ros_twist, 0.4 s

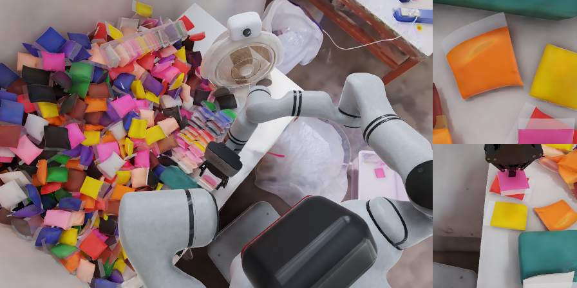R 271 -7 44, -13 55 -82, 97 24 0, 63. L 187 214 24, -9 23 -97, -93 -36 1, 0. Camera 180 42 849, 21 -16 -97, -61 -79 0

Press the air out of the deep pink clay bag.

right_twist: {linear: {x: 0.002, y: -0.013, z: 0.016}, angular: {x: 0.01, y: 0.00, z: 0.00}}
right_gripper: {position: 0.064}
left_twist: {linear: {x: 0.004, y: 0.002, z: 0.029}, angular: {x: 0.00, y: 0.00, z: -0.01}}
left_gripper: {position: 0.040}
